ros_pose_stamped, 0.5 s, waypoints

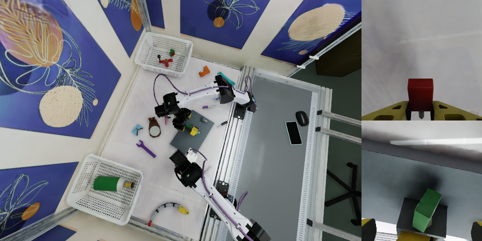R 320 -50 68, -40 18 -90, -13 -98 -14, 69. L 265 202 92, 17 14 -98, -97 19 -14, 15. Camera 293 115 847, 8 -22 -97, -95 -31 -1
right_pose: {position: {x: 0.3202, y: -0.0504, z: 0.0676}, orientation: {x: -0.973, y: 0.051, z: 0.210, w: 0.082}}
right_gripper: {position: 0.0689}
left_pose: {position: {x: 0.2647, y: 0.2022, z: 0.0919}, orientation: {x: -0.636, y: 0.764, z: -0.002, w: 0.108}}
left_gripper: {position: 0.0150}

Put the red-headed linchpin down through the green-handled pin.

right_pose: {position: {x: 0.3199, y: -0.0547, z: 0.0894}, orientation: {x: -0.972, y: -0.025, z: 0.190, w: 0.135}}
right_gripper: {position: 0.0700}
left_pose: {position: {x: 0.2411, y: 0.1770, z: 0.1662}, orientation: {x: -0.683, y: 0.720, z: -0.088, w: 0.081}}
left_gripper: {position: 0.0000}
